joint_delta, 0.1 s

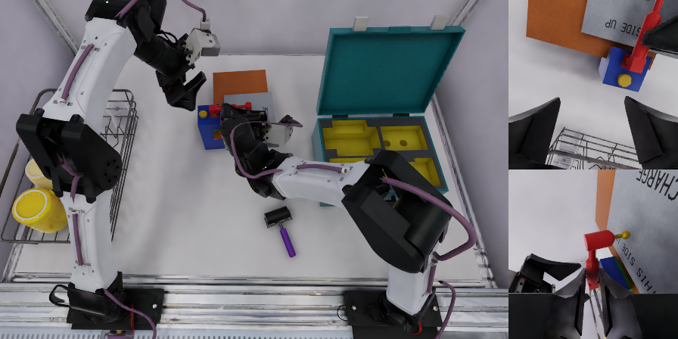R joints 49 117 69 27 42 102, 431 65 148, 96 10 -26, -26 -6 -96, 17. L joints -11 133 138 -78 27 55, 472 165 164, 17 -49 -85, -94 -35 1, 86. Camera -1 0 728, 43 0 -90, 1 -100 0

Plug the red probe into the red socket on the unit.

R500505500500500501485 L500500500500500500501
